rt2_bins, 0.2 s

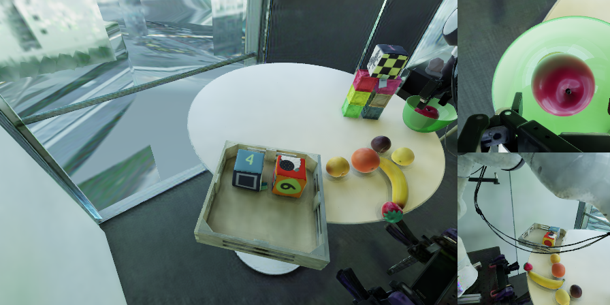R 472 -485 82, 0 1 -100, 31 95 1, 88. Camera 315 448 518, 58 -38 -72, -55 -84 0

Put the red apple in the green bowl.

0 128 128 163 128 128 128 1
